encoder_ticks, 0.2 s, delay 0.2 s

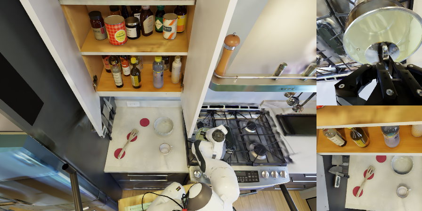R joints 33 -31 -85 -141 -44 159 7, 396 -408 248, 43 -20 -88, 45 89 1, 14. Camera -122 61 1407, 59 -11 -80, -18 -98 0
2424,1693,1079,449,1550,3856,2123,14

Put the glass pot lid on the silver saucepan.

2447,1689,1072,485,1564,3818,2107,0
